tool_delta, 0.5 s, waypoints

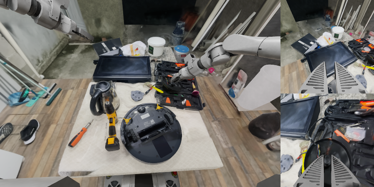R 244 554 599, -34 86 38, 94 29 20, 21. L -271 264 621, 33 68 66, 89 0 -45, 27. Base. Head 0 50. Camera 650, 1 76 65, 100 -1 0

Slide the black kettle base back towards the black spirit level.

R500494504500503501490 L500500499500500500501 B500500500 E500498
